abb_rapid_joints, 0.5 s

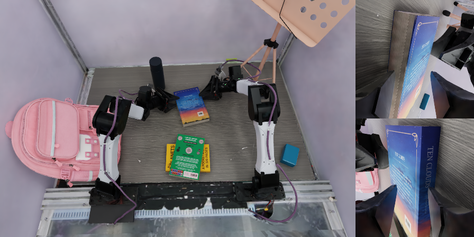R joints 5 139 97 -11 -58 27, 492 -111 39, 24 87 -42, 12 -46 -88, 44. L joints -18 128 64 35 28 -76, 463 40 39, 59 -69 -42, 28 -32 91, 45. Camera -188 6 964, 51 2 -86, -2 -100 -4
T_ROB_R: MoveAbsJ [4.6,139.4,96.7,-10.6,-58.0,27.1], vmax, fine, tool0;
T_ROB_R: g_MoveTo 44.0;
T_ROB_L: MoveAbsJ [-17.9,127.6,64.0,35.4,28.2,-75.8], vmax, fine, tool0;
T_ROB_L: g_MoveTo 45.2;

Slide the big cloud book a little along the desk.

T_ROB_R: MoveAbsJ [5.6,140.2,97.6,-9.5,-58.2,28.1], vmax, fine, tool0;
T_ROB_R: g_MoveTo 44.7;
T_ROB_L: MoveAbsJ [-18.0,127.4,64.5,34.7,28.6,-75.9], vmax, fine, tool0;
T_ROB_L: g_MoveTo 44.1;
